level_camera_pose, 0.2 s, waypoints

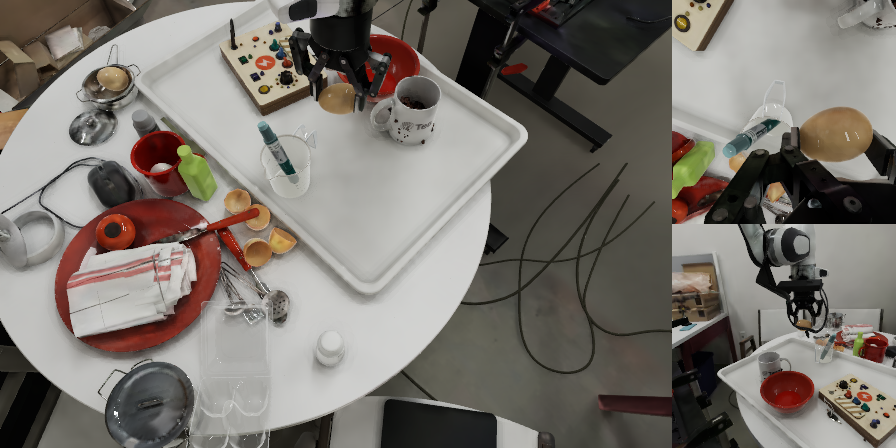R 5 501 462, -2 100 -4, 93 0 -37, 60. Camera 684, 0 89 46, 100 0 0
R501625366498600496593500463060

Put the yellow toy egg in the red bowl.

R511615388506600502592496461019
